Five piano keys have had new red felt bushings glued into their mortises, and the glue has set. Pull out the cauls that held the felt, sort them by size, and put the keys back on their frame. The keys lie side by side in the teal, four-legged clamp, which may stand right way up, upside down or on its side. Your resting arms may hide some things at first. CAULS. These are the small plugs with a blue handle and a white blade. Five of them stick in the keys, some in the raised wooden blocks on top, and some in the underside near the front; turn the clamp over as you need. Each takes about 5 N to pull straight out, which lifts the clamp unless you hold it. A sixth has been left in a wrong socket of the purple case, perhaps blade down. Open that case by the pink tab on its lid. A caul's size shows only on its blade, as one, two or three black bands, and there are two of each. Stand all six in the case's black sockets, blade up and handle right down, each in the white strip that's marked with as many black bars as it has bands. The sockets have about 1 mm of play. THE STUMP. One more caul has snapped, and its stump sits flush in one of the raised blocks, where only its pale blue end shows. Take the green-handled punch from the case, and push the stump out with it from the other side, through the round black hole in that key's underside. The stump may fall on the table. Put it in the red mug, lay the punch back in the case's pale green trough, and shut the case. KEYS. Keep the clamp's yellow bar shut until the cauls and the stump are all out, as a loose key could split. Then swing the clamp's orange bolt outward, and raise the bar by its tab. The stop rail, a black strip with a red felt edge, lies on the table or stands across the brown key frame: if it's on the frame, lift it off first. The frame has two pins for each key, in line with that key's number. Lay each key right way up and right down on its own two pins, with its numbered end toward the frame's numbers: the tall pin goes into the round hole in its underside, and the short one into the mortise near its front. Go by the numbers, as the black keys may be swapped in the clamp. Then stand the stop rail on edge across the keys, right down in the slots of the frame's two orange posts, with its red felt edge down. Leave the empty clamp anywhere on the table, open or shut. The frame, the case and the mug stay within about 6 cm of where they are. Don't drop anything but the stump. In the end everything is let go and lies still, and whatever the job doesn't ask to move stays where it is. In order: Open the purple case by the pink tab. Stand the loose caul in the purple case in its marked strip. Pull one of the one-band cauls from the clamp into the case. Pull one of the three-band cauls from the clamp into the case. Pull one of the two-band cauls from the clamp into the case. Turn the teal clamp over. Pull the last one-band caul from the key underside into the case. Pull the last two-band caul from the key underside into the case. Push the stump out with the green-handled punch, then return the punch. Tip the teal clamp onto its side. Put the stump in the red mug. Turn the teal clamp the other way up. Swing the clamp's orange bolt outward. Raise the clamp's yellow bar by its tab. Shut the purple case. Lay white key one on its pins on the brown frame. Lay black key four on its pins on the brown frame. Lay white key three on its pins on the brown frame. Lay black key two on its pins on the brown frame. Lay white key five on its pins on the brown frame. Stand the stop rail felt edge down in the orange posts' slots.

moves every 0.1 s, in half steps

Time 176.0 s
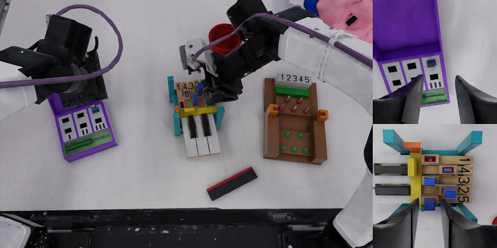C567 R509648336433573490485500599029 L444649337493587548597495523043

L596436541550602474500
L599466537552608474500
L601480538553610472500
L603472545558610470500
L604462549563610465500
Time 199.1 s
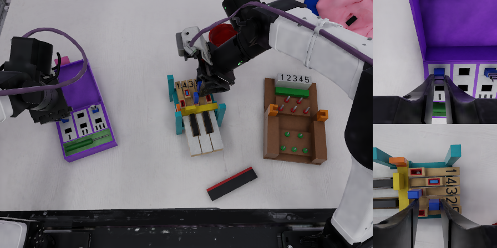C567 R504648342428568487484502599028 L423659330482590540593502536013

R500496506 L499518502
R501496504 L499512502
R501498503 L500508500
L500506500
L500506500
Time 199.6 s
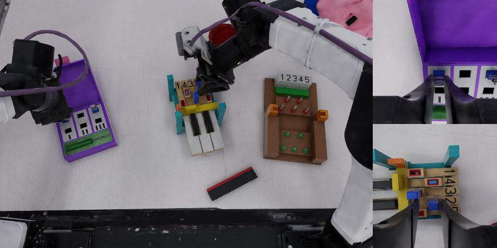C567 R504648342427567487484502599028 L423661330482590540593502536013

L500504500
hold
hold
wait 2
L502500501500500500516
L500500500500500500516
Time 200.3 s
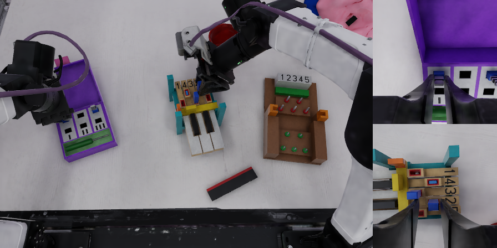C567 R504648342427567487484502599028 L423661330482590540593502536020

L500500500500500500514
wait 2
R501502496
R501504496
R501504496 L501480498
R501504496 L501458498
